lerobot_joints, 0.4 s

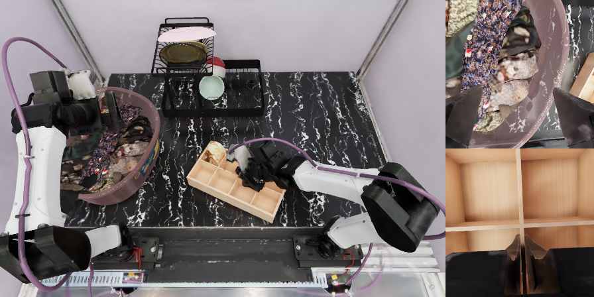R joints 43 81 35 -6 -14 -13, 203 -65 49, 27 59 -76, 88 -47 -5, 4. L joints 12 70 76 -56 14 3, 295 331 259, 66 -11 -74, 1 -99 15, 87. Camera -138 0 855, 51 1 -86, -1 -100 -1
{"right_j1.pos": 43.1, "right_j2.pos": 81.0, "right_j3.pos": 35.3, "right_j4.pos": -6.4, "right_j5.pos": -14.2, "right_j6.pos": -12.7, "right_grip.pos": 4, "left_j1.pos": 11.7, "left_j2.pos": 70.3, "left_j3.pos": 76.0, "left_j4.pos": -55.8, "left_j5.pos": 13.9, "left_j6.pos": 3.4, "left_grip.pos": 100}

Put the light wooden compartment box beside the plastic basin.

{"right_j1.pos": 50.8, "right_j2.pos": 95.2, "right_j3.pos": 45.5, "right_j4.pos": 1.5, "right_j5.pos": -15.0, "right_j6.pos": -14.6, "right_grip.pos": 0, "left_j1.pos": 11.7, "left_j2.pos": 70.3, "left_j3.pos": 76.0, "left_j4.pos": -55.8, "left_j5.pos": 13.9, "left_j6.pos": 3.4, "left_grip.pos": 100}
